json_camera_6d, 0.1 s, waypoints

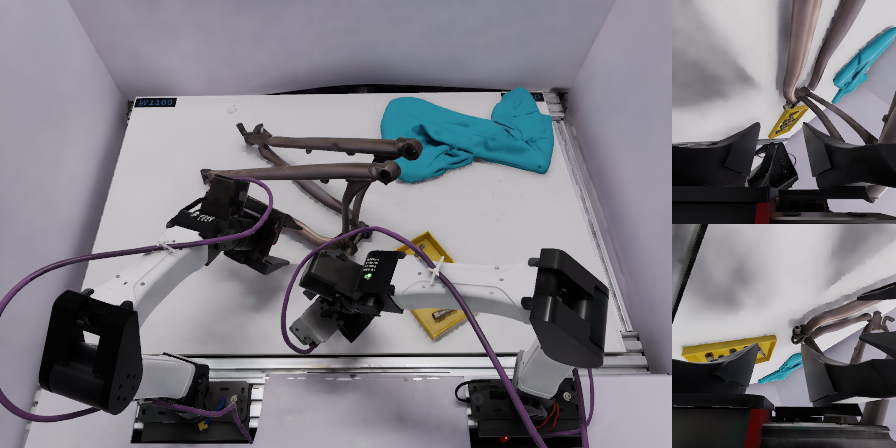R 30 117 923, -19 19 96, -70 -71 0, 70. L -96 39 960, 41 7 91, 36 -93 -9, 70. Camera 953, -2 -51 -86
{"right": {"position": [0.030, 0.117, 0.923], "rotation": [-0.685, 0.676, -0.273, -0.702, -0.712, -0.001], "gripper": 0.070}, "left": {"position": [-0.096, 0.039, 0.960], "rotation": [-0.839, -0.362, 0.406, 0.357, -0.930, -0.090], "gripper": 0.070}}

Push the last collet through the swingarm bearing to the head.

{"right": {"position": [0.030, 0.117, 0.923], "rotation": [-0.677, 0.683, -0.273, -0.708, -0.706, -0.011], "gripper": 0.070}, "left": {"position": [-0.097, 0.046, 0.963], "rotation": [-0.833, -0.360, 0.421, 0.368, -0.928, -0.065], "gripper": 0.070}}
